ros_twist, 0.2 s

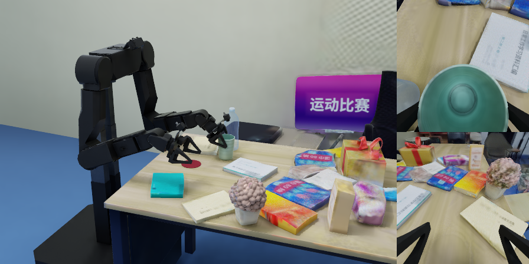R 444 -230 157, 93 0 -36, 1 -100 0, 99. L 472 135 81, 71 6 -70, 9 -100 0, 76. Camera 977 -1674 820, -31 88 -34, 94 34 0

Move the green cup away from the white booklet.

right_twist: {linear: {x: 0.000, y: 0.000, z: 0.000}, angular: {x: 0.00, y: 0.00, z: 0.00}}
right_gripper: {position: 0.099}
left_twist: {linear: {x: -0.001, y: 0.000, z: 0.003}, angular: {x: 0.00, y: 0.03, z: 0.00}}
left_gripper: {position: 0.070}
